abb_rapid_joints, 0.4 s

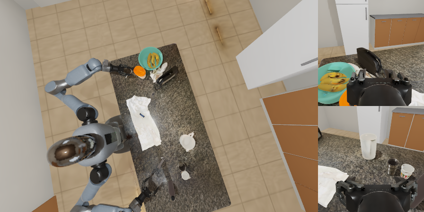R joints -128 51 109 123 51 -34 -52, 301 -442 247, 75 32 -57, 39 -92 0, 103. L joints 135 -41 -111 -115 -68 29 36, 376 495 281, 85 -25 -47, -28 -96 0, 53. Camera 476 8 1329, 3 12 -99, 96 -29 0
T_ROB_R: MoveAbsJ [-128.1,51.5,109.1,122.9,50.7,-34.4,-51.6], vmax, fine, tool0;
T_ROB_R: g_MoveTo 103.2;
T_ROB_L: MoveAbsJ [135.2,-40.7,-111.5,-114.9,-67.6,28.7,35.8], vmax, fine, tool0;
T_ROB_L: g_MoveTo 52.7;

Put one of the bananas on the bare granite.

T_ROB_L: MoveAbsJ [138.3,-28.2,-109.4,-106.5,-83.7,21.7,16.2], vmax, fine, tool0;
T_ROB_L: g_MoveTo 51.9;
